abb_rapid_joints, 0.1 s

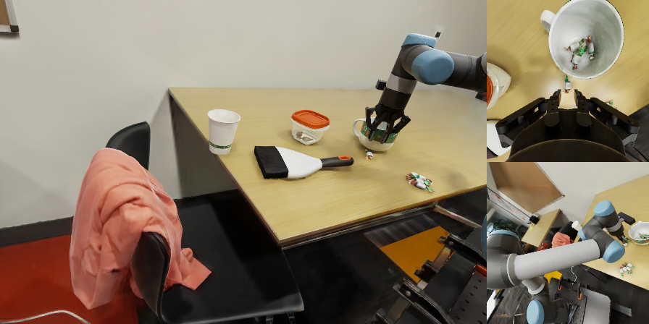R joints -228 -56 97 -131 -90 4, 525 -383 79, 0 -1 -100, -79 -62 0, 30. Camera 191 536 421, 60 -61 -51, -63 -76 16
MoveAbsJ [-228.0,-56.2,96.9,-131.0,-90.0,4.0], vmax, fine, tool0;
g_MoveTo 29.6;

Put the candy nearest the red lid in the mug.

MoveAbsJ [-228.2,-54.1,96.7,-132.4,-89.8,0.3], vmax, fine, tool0;
